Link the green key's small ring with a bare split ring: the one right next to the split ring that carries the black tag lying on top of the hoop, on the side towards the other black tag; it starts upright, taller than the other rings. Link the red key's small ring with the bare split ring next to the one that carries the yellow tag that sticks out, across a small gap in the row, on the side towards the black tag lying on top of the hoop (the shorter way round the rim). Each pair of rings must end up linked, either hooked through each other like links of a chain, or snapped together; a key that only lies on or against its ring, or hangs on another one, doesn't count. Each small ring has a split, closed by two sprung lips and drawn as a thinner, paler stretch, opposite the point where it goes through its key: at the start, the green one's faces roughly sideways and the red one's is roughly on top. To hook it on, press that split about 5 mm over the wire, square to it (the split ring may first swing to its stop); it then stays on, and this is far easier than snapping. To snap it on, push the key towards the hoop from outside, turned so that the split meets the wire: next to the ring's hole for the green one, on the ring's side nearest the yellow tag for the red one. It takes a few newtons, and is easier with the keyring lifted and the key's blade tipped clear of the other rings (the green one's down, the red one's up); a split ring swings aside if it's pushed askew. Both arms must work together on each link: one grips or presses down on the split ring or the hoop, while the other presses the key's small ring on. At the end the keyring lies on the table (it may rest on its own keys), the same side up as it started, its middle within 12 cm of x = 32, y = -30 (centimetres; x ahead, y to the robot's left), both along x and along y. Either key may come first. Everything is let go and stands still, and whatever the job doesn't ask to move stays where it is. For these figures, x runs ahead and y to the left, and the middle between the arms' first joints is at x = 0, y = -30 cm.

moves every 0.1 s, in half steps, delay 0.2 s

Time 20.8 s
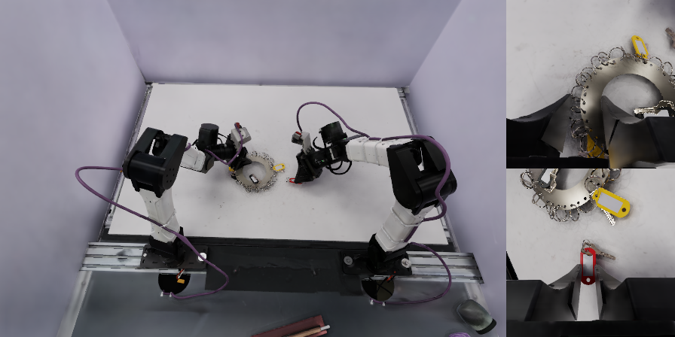C559 R530712363427568507547542578020 L491713387583541538542499409043

R475498526506506499490 L499494503
R477498525506506499490
R481496525508506498490
R487496523508506498490
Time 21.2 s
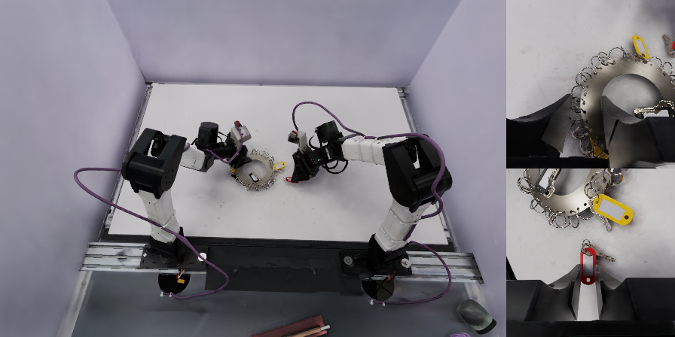C559 R527713364427568507547542578020 L492711388583541539543500410043

R491494522506506499490
R493494522507506501490
R493494522507504501490
R494496519507504501490
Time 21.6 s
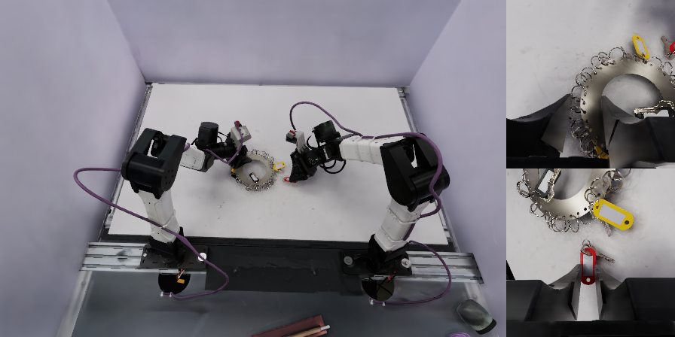C559 R526713365428569508548542577020 L491711388583541539543500410043

R495496516506504499490
R495496512
R496498506
hold
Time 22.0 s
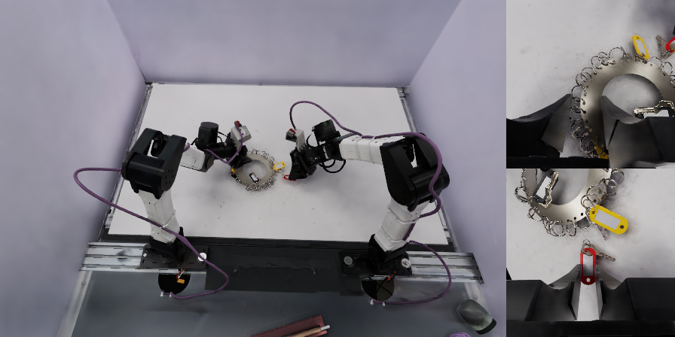C559 R526713366428568510549540578020 L491711388583541539543500410043

hold
hold
hold
hold
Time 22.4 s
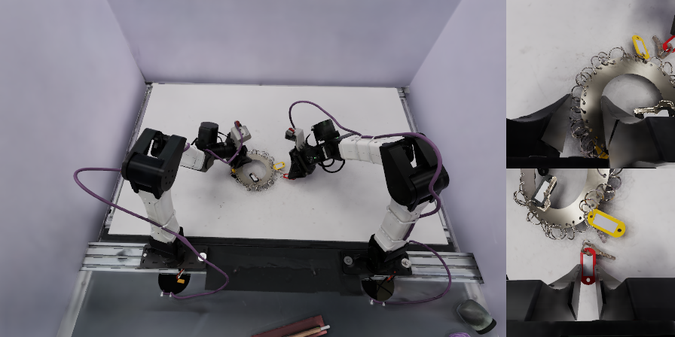C559 R525712367428569512550539578020 L491711388583541539543500410043

R496498500
R492498502
R488498504
R484498504
R485500506
R485500506
R486500507
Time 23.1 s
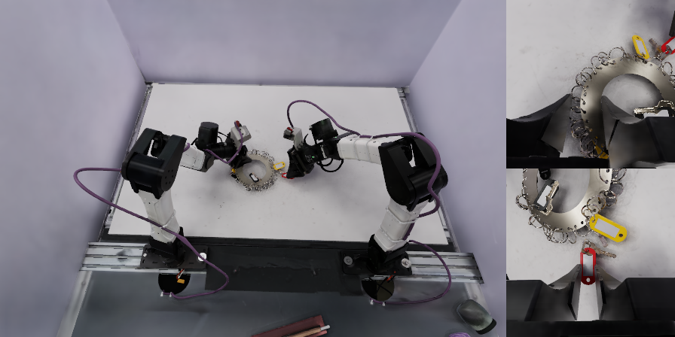C559 R523712368428569511549539578020 L491711388583541539543500410043

R486500507
R487500505
R490498503
R495498503
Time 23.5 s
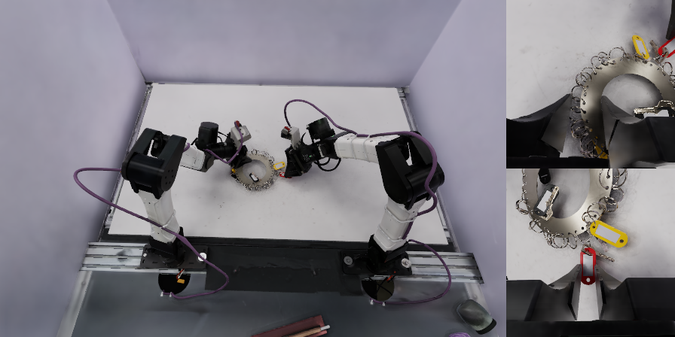C559 R522712369428569511550539578020 L491711388582541539543500410043

R496498502
R496498502
R496498502
hold
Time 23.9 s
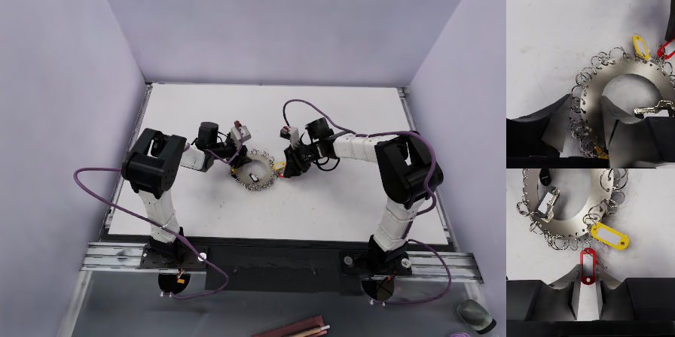C559 R521712369429569511550539578020 L491711388582541539543500410043

hold
hold
hold
hold
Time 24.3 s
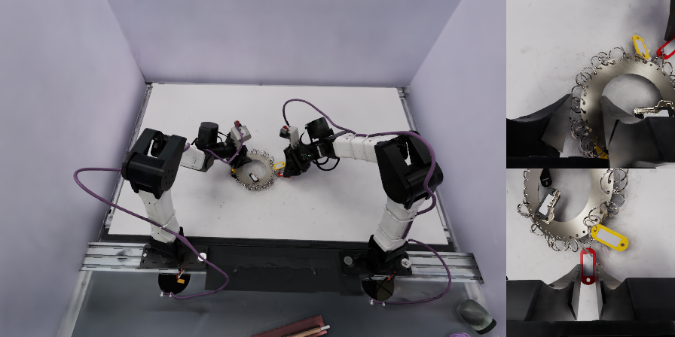C559 R521712369428569512550539578020 L491711388582541539543500410043

hold
R503502496
R503502496
R504502495
R505502493 L502500499
R504502494 L502498499
R504502494 L500496500
R502502495 L500494500
R500502496 L500494500
R498502496 L502492499
R495502496 L502492499
R496502497 L500492500
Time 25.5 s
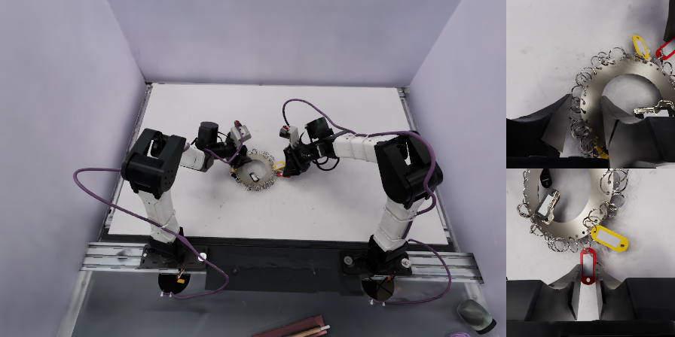C559 R521712369428569512549539578020 L491711388582541539543500410043

R496502497 L500494500
R497502499 L500494500
R496502500 L501494502
R496502500 L501494502
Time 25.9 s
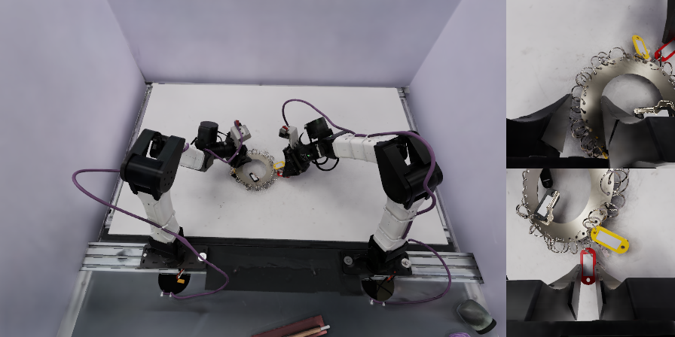C559 R520712369428568512549539578020 L491710388582541539543500410043

L501494502
L501494502
L502494504
L502494504
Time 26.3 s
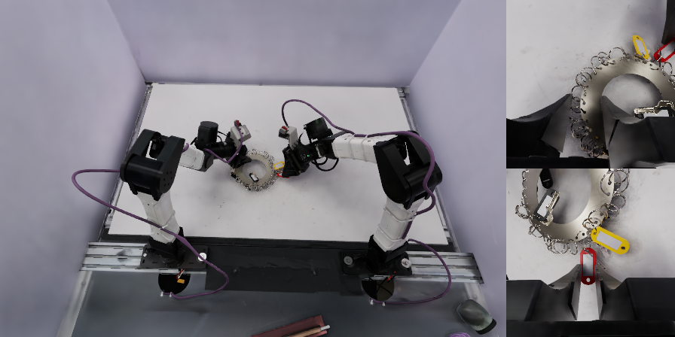C559 R520712369428569511549539578020 L491710387582541539543500410043

L502494504
L502494504
L502494504
L502496504
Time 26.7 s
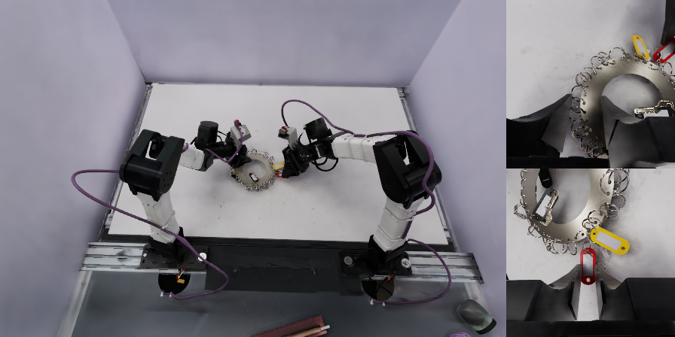C559 R520712369428569511549539578020 L491710387582541539543499410043

hold
hold
hold
hold
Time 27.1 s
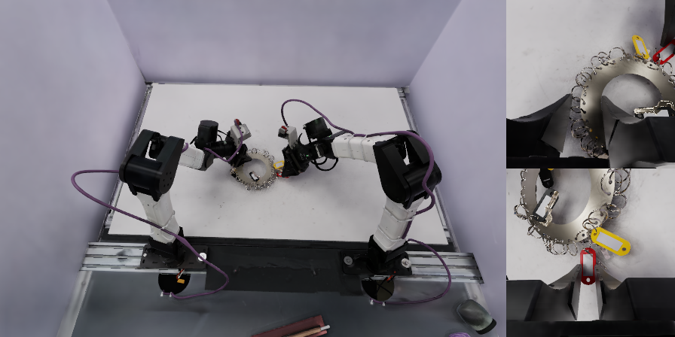C559 R520712369428569511549539578020 L491709388582541539543500410043

hold
R500500500
R496500502 L500498500
R496500505 L500496500
R494500505 L500494500
R493500504 L500494500
R493500504 L499494498
R495500503 L501496497
R496500502 L499496498
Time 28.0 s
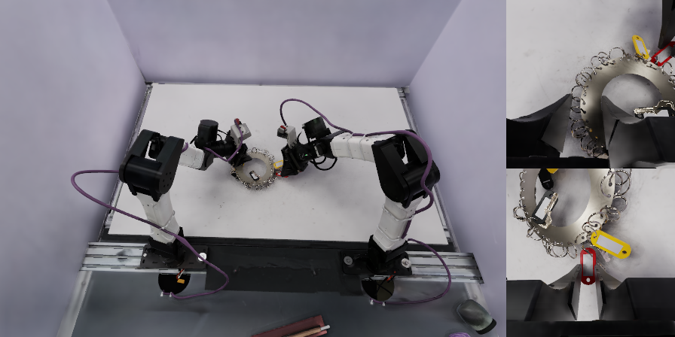C559 R519712369428569511549539578020 L492709388582541539543500410043

hold
hold
hold
hold
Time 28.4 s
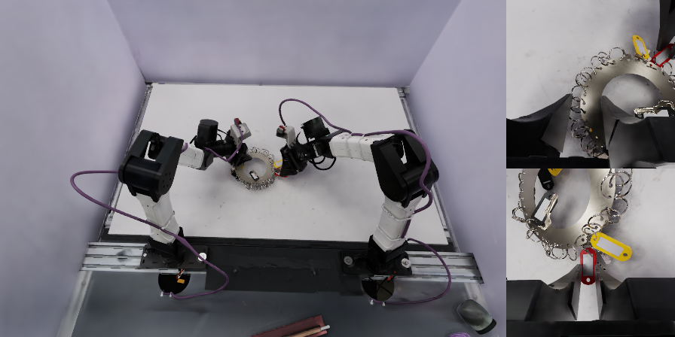C559 R518712370428569511549539578020 L491708388582541539543500410043

hold
R499498503 L501498497
R497500504
R497500504 L501498497
R497498504
R500498504
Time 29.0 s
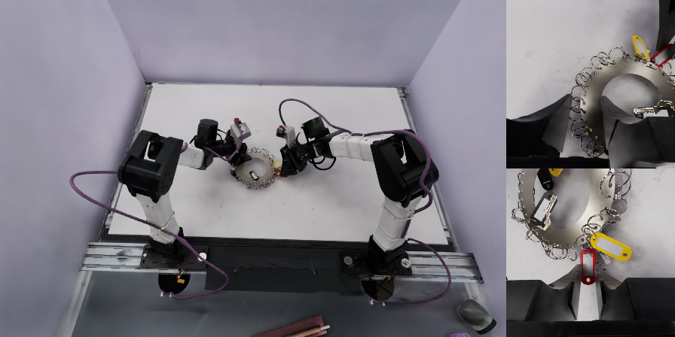C559 R518712370428569511549539578020 L491708388582541539543500410043

R502498504 L500502500
R505498502 L500504500
R508498503 L500504500
R510498502 L500506500
R511498499 L500510500
R513498498 L500512500
R516498496 L500514500
R518498495 L500516500
R518498495 L500518500
R520498494 L500522500
R519498493 L500524500
R518498491 L499528498
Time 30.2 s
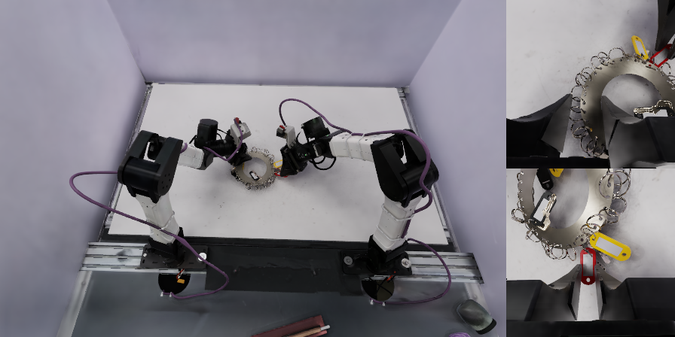C559 R518712370428569511550539578020 L491708388582541539543500410043

R519498488 L499532498
R519498488 L498534496
R517498489 L500534496
R516498487 L497532495
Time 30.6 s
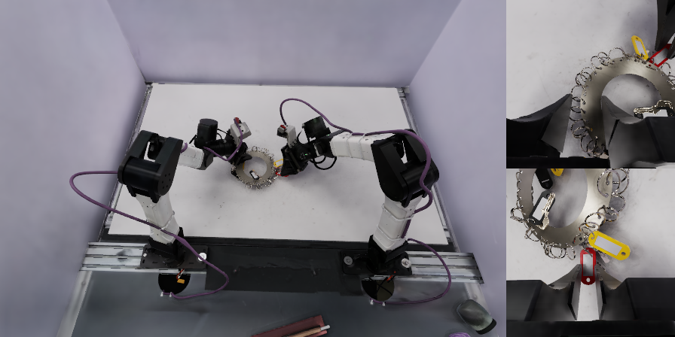C559 R519712370428569512550539578020 L492707389583540540543501410043

R515498486 L499532494
R515498486 L499532494
R512498485 L499532494
R509496486 L498530492
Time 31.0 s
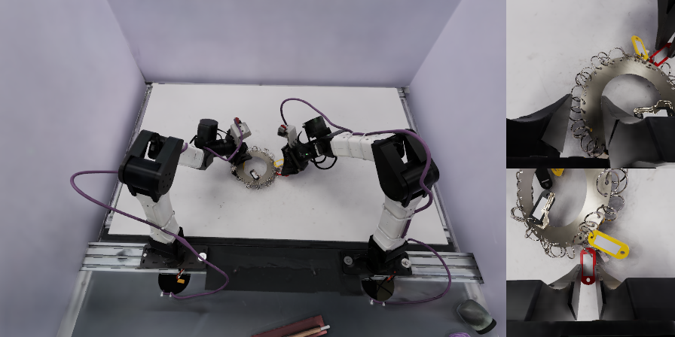C559 R520712371429569512550538578020 L492708389583540540543502410043

R503494489 L498520492
R499494494 L497510495
R498498496 L498504496
L498502496
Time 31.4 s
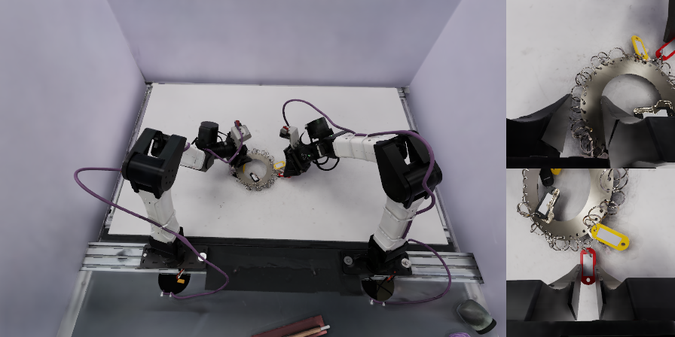C559 R521712369429569511550538578020 L492711388583540539543500410043

L499502498
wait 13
R496504502 L496506500498500501490
R495506503 L494512501496500500490
R491510505 L490516503493500499490
R488512506 L487522502491500500490
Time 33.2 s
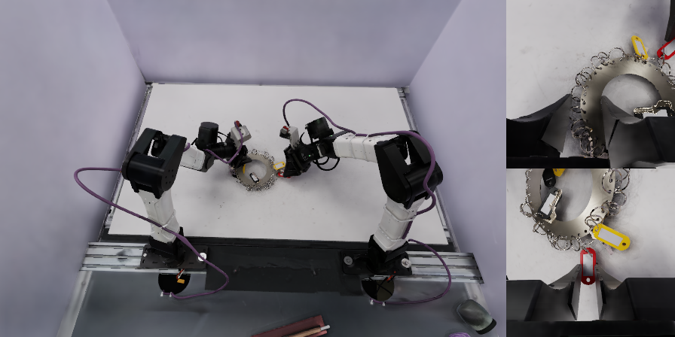C559 R521712369428569511549539578020 L492711388582541539543500410043

R489512505 L491520500491502500490
R488516508 L487524502489500501490
R486518512 L484526504487498502490
R486520512 L484526504490498503490
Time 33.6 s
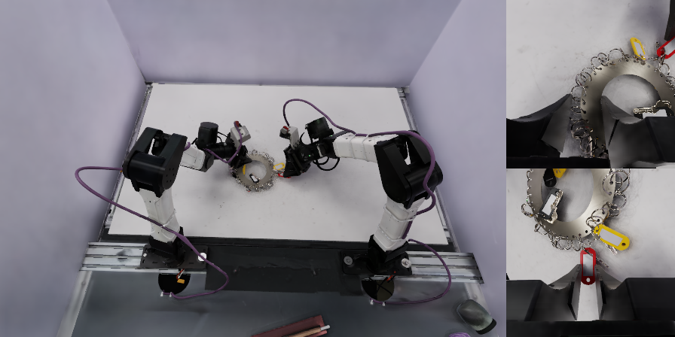C559 R521712369428569511549540578020 L492712388583540538542498409043

R484520513 L482528505488498504490
R484518513 L479530504488496504490
R484516513 L479530506488496504490
R486514512 L479530504489494505490
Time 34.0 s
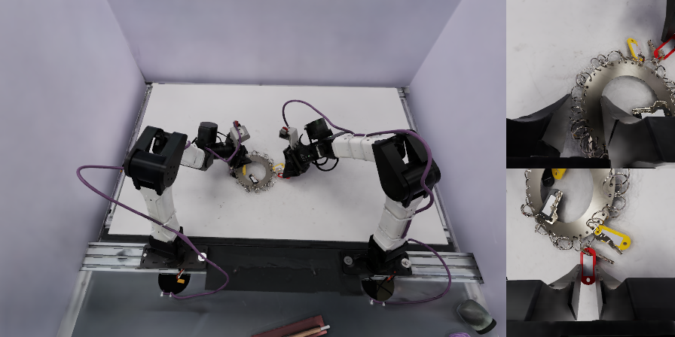C559 R520713369428568510549540577020 L491713388584540535540496409043

R488512511 L479528504490494507490
R489512510 L479528504493492508490
R489512510 L479528504493492508490
R492510511 L479528504493492508490
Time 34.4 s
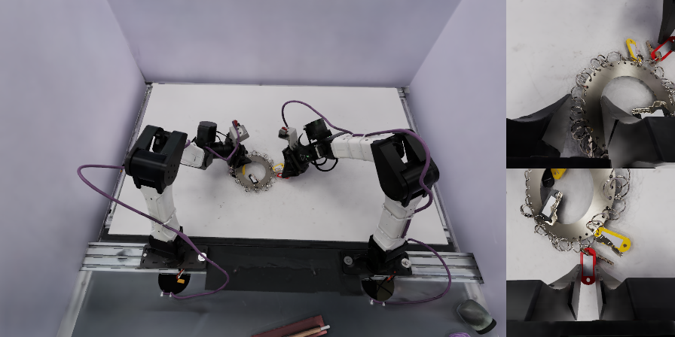C559 R520714369428568510549540577020 L491713388585540534539494408043

R495504512 L481528503493494508490
R498504510 L485526501493494508490
R499504507 L487526500495494507490
R499504507 L487526500496494509490
